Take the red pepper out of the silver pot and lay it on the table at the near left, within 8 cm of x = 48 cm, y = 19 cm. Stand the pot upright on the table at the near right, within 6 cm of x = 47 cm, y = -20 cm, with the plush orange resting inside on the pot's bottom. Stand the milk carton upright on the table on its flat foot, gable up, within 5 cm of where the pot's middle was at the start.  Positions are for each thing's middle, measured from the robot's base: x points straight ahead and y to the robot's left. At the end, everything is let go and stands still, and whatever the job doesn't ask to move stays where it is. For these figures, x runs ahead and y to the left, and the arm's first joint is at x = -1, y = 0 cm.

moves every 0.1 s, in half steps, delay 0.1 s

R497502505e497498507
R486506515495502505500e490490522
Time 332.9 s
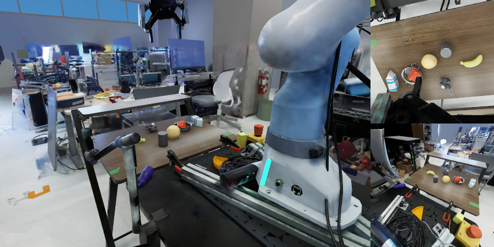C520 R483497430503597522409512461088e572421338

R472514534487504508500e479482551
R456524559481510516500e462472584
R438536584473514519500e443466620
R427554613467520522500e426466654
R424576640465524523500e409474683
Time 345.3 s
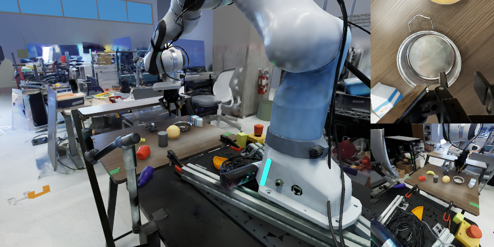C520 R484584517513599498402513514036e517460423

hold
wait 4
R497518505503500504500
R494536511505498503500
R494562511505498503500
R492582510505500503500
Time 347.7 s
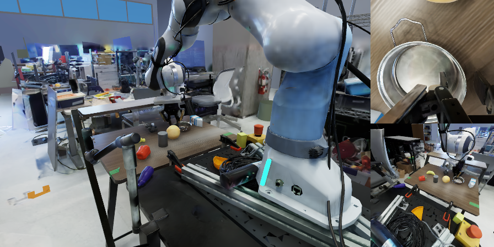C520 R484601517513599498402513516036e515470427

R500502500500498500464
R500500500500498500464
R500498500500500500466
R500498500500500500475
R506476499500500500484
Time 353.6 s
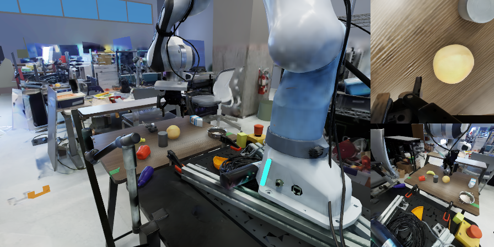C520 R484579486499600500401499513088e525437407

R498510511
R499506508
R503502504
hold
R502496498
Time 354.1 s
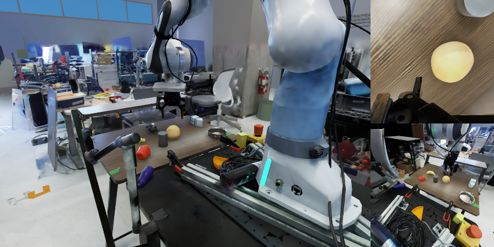C520 R484581488500600500401500515088e523439408

R499496496
R499496496
R499496496
R501496496
R502496498
R502496498
R502496498
R498516502502500502500
R498534509505500503500
R498562509505500503500
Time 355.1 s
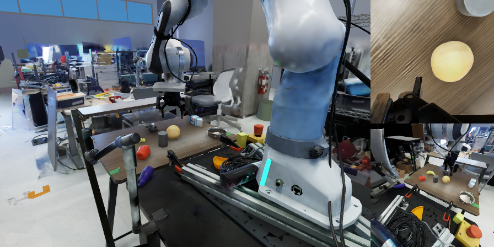C520 R483581488500600500401500516088e522440409

R498590509507498503500
R497594507504496501500
R498586509504496501500
R499570506500496502500
R497556505498496502500
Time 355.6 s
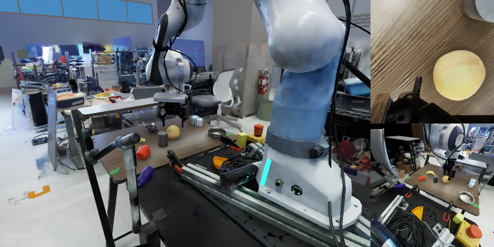C520 R484592487501600501401501517088e519445411

R495540507
R494526511
R492518514
R492514514
R492514512
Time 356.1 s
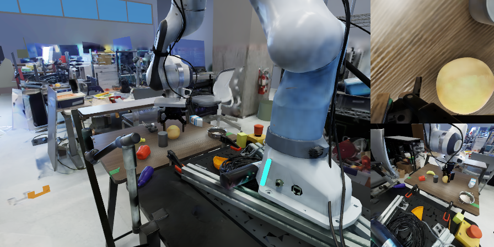C520 R485596486502600499401502517088e518448414

R492514512
R494514511
R498512509
R499508504
hold
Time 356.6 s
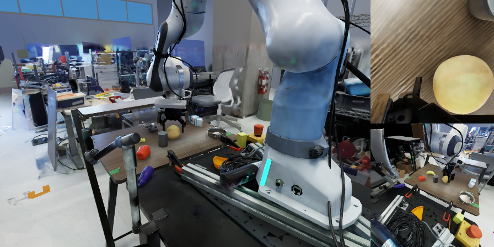C520 R484598487500600500401500515088e518449415

hold
R498496498
R500496498
R500496498
R502496498
R502496498
R502496498
R502496498
R502496498
R502496498500500500460
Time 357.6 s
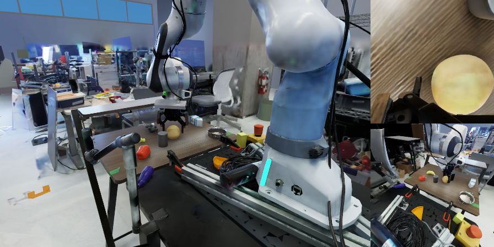C520 R484599488500600500401500515088e518449415

R502496498500500500460
R502496498500500500460
R502496498500500500460
R504468497500500498460
R506442497500500498460
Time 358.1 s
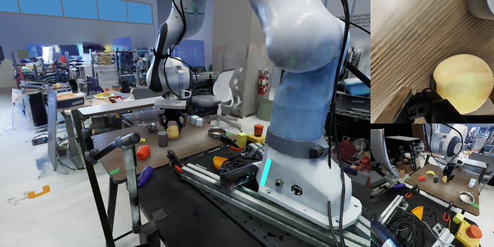C520 R484598488499600500401499515057e519448415

R551418499500508498460
R595402499498516498460
R648422499498536498460
R680446498496552499490
R694474495496566499490
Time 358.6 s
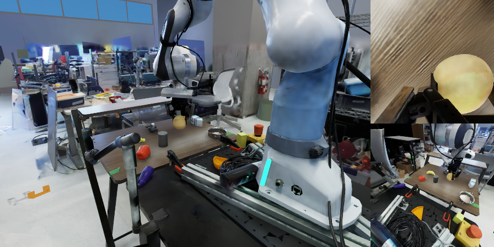C520 R499585492500600502404499527056e526440412

R694494495496574499490
R672502497498568500490
R653504501500560500490
R614502502500542500490
R584500501500530500490
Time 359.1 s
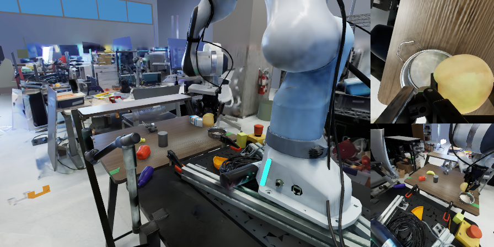C520 R533585493500600499422501562056e535436412

R543498500502518500490
R518496499502510502490
R504496497502506502490
R500496498
hold
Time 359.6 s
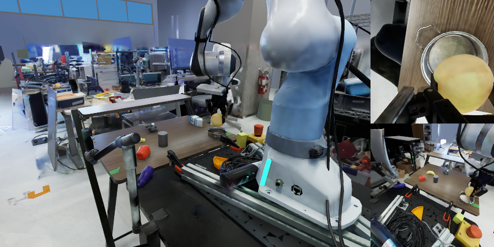C520 R538585493500600499426500567056e537435413

hold
hold
hold
R499520506502502500490
R499542516506500499490
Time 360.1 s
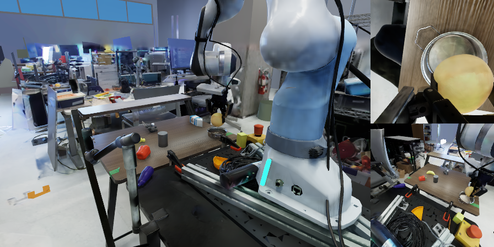C520 R538584493500600501427499568056e537436414

R499560516
R503574514
R506572511
R507562515
R504544520
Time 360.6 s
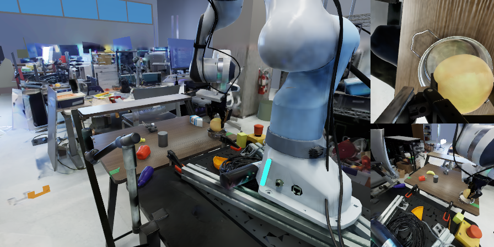C520 R538592493500600503428498569056e537439417

R502532522
R501526514496496499532
R499526504494496499532
R498524502494496499532
R499522504494496499526
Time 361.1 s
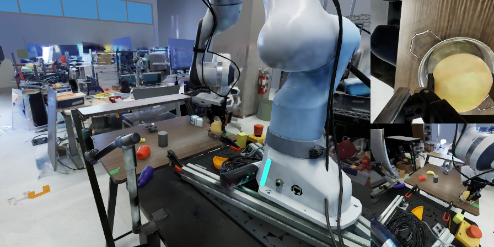C520 R538594493500600503428498569067e536441419

R499520506494496499517
R499518506494496501508
R499518508494496501500
R499518508494496501500
R499516508
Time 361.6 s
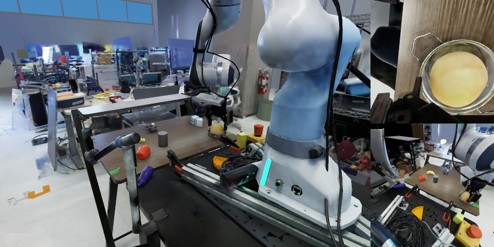C520 R538595492500600501428499569088e536441419

R499514508
R501508504
R500504502
hold
R500496498
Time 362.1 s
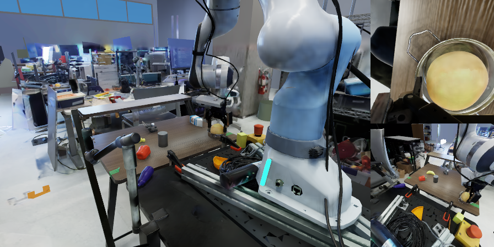C520 R537598494500600500427500568088e535443421

R500494498
R500496498
R500496498
R500496498
R500496498
R500496498
R500496498
R500470498
R500446500
R489422520496514503500
R480406536493526505500
R474422545488548512494
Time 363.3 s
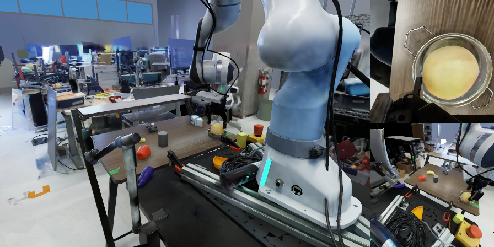C520 R536590496497600498430499572088e537441419

R472446550485566517494
R478474547484578521492
R482494546482586526500
R486506545485588527494
R484512548487590529500
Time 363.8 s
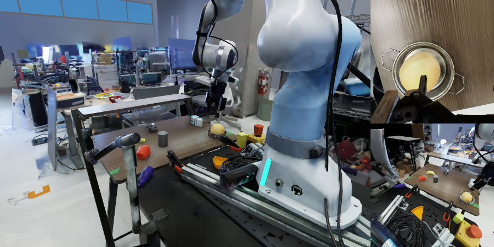C520 R531580503480598495464498593078e540439418

R482518546491590530495
R480518544494590532500
R480518544499590531495
R484518548503590528500
R488520543507590525495
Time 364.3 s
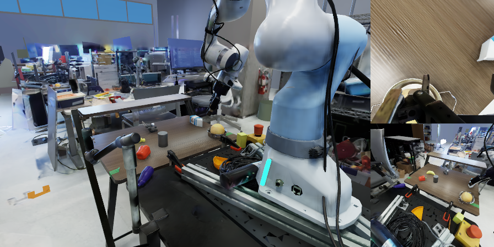C520 R527580512458590510519498598072e544440421

R492522536509590525500
R494524534510590523500
R498524533514588520500
R499526531513580516500
R500526535514572512500
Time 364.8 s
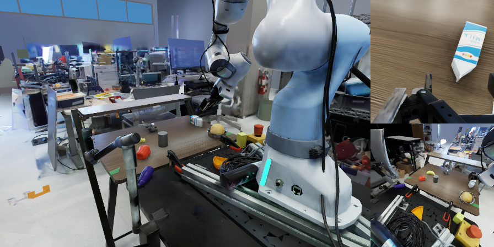C520 R522579521454578543569500572068e544441423

R502528532509556506500
R503530528506542501500
R507532515499526496500
R511532506497516492500
R514530497492508491500
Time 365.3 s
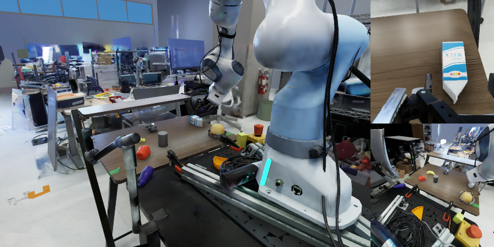C520 R519579527463569563587502548068e541444424

R517530493492506489500
R517528491492504489500
R516528489492504491500
R510526490493502493500
R505518493495502495500
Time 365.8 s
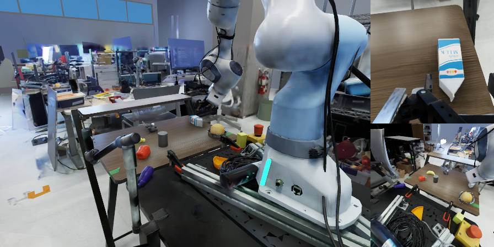C520 R521581527467571563588500547068e539445424

R502510498
hold
hold
R502496502
R502496500
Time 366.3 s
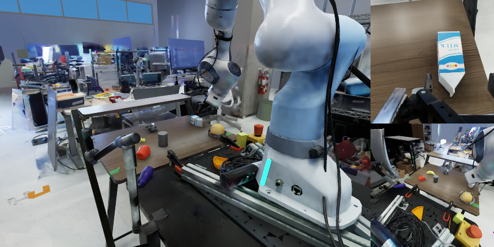C520 R521583527469572562589499546068e538447425

hold
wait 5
R492516510
R484536523500496502500
R473564542
R464590557500492502500
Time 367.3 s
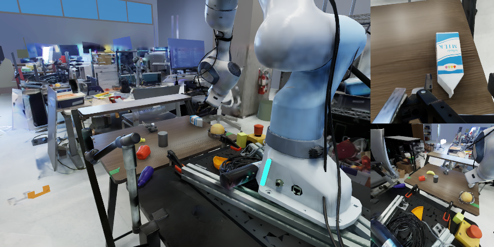C520 R521584528469572562589499546068e537449427

R464594557500492502500
R469588552500494500500
R476570545
R481554540
R485534529
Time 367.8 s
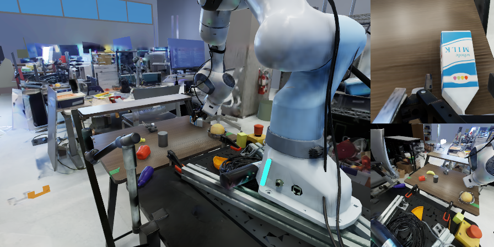C520 R517596535467572561588499548068e534460433

R489522520
R492514512
R495510507
R495508505
R497510505
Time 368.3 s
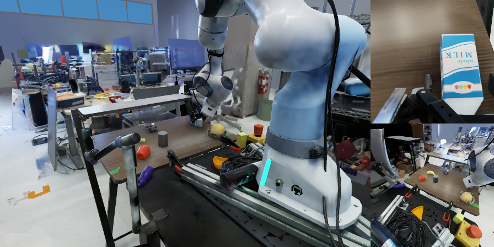C520 R515599537467572561588499548068e533464434

R496510503
R498508502
R500506500
hold
hold
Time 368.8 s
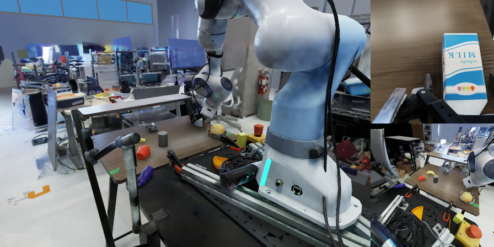C520 R515600538467572561587499549068e533465435

hold
hold
hold
hold
R500496500500500500460
R498496500500500500460
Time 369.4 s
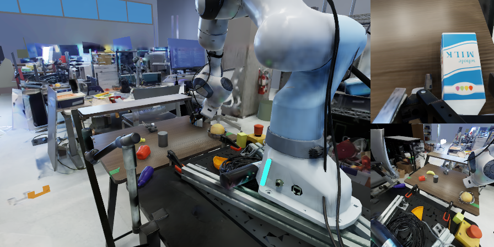C520 R515600538467572561587500548066e533465435

R500496500500500500460
R500496498500500500460
R500470498500500500460
R500446498500500500461
R495438493491484498463
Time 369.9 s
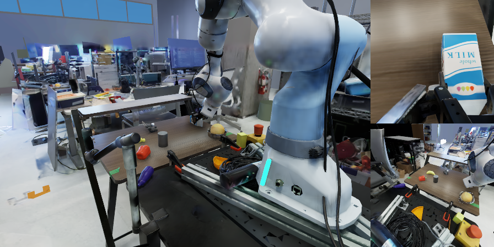C520 R515599539467572561587499549037e534464435

R494442489491478496463
R495448483485468495463
R498460478487470494490
R495470470482462489490
R492480467482464489490
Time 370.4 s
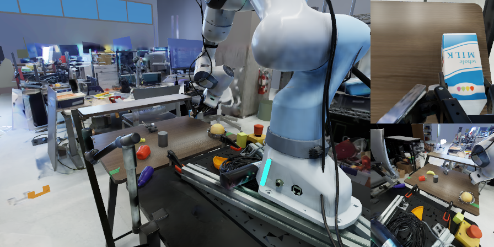C520 R515590540462578549577497564037e539459434

R484480458474450482490
R479480451471438475490
R482480446466428468490
R485482442466426459490
R484482444469426455490
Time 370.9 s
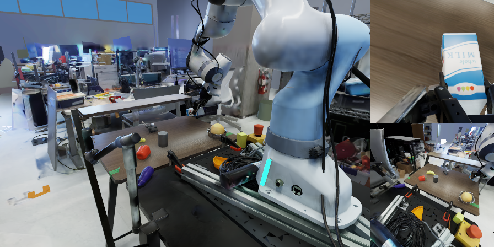C520 R512586538462589526550496586037e539456432

R483486450477428449490
R484492454480430445490
R484498456485432440490
R487502460488434435490
R487508462495436430490
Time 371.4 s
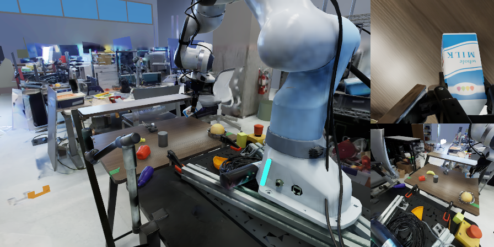C520 R507581531491600504500496600037e527456426

R489508463501440427490
R489506463508446421490
R491504461514452418490
R490502457521462415490
R489500453527470414490
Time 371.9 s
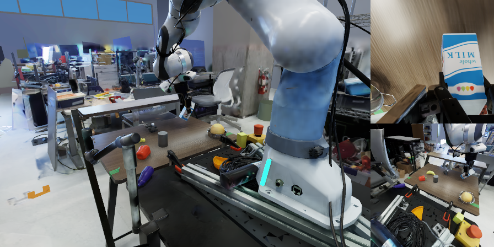C520 R501582525533593516462497593037e509462415

R488510447528482422490
R486518448526490432490
R497528464518498454490
R511532484513502469490
R523526504507504480490
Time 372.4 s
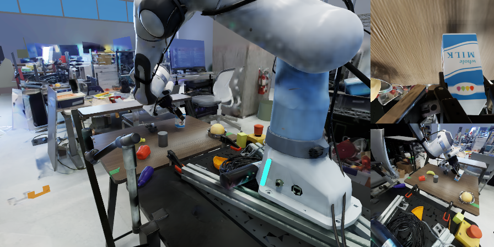C520 R493588515558574533452499588037e493473401

R529518513504506487490
R527502513502506489490
R521500506499506492490
R520500500499506492490
R520500498499506494490
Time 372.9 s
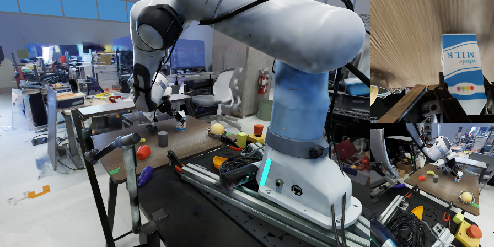C520 R494592516561571535452498588037e491478401

R518500499499506494490
R518500499499506494490
R518500497499506494490
R512500498499504496490
R506500497
hold
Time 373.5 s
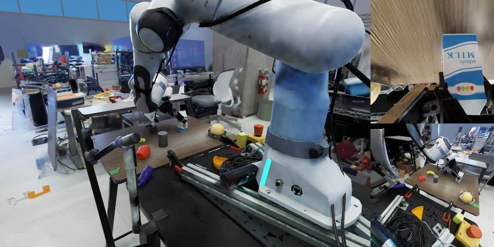C520 R497592516564569534454500589037e490480401

hold
hold
hold
hold
hold
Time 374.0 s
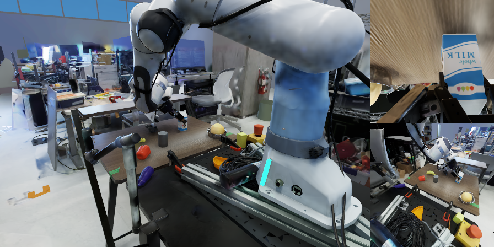C520 R497592516564569533454499589037e490480401

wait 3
R500498498498500500519
R500498498498500500519
R500498498498498500537
R500496500500498498531
R489478494500500500523
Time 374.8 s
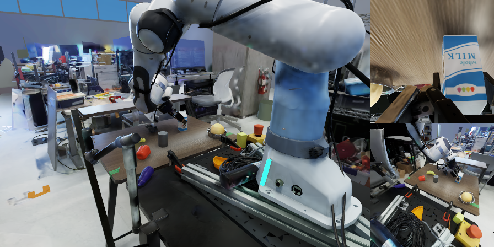C520 R496592516564570533454500589055e490480401

R477462488500500500514
R462420481500500500506
R449384475
R451366474
R459364477
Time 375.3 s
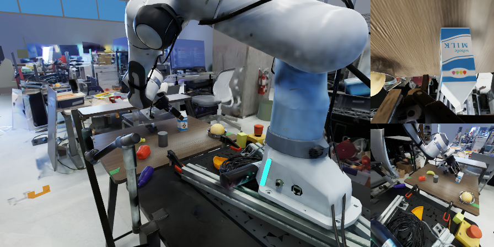C520 R491583514565568534454500589074e489477397

R476388482
R492414487
R504448491
R511470494
R513482496
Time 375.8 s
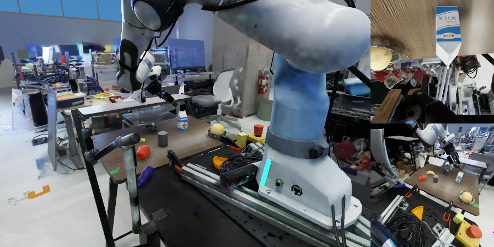C520 R484567511563570533454500589074e491468393

R514486497
R512486498
R508486499
R504488497
R500492498
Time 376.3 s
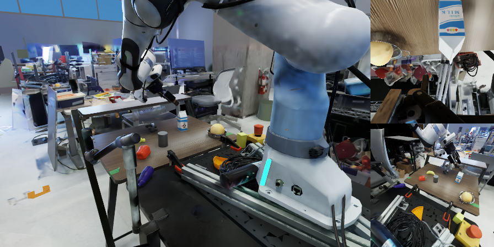C520 R486566511564569533454501589074e491466393

hold
R498502498
R498506500
R496506503
R496506503
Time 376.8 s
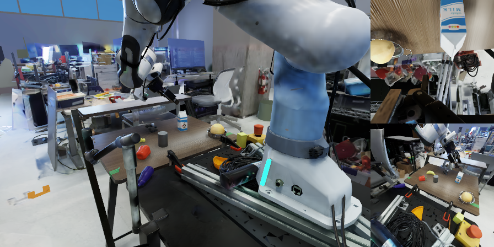C520 R487565510564570532454501589074e492465392

R497504505
R497504505
R499504506
R499502506
R499502506
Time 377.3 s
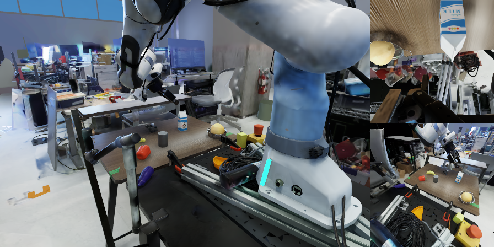C520 R486565510564570533454500589074e492465392

R501502504
R501502504
R501502504
R501502504
hold
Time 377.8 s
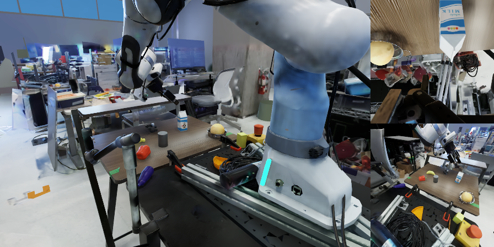C520 R486565510564570533454500589074e492465392

hold
hold
hold
hold
hold
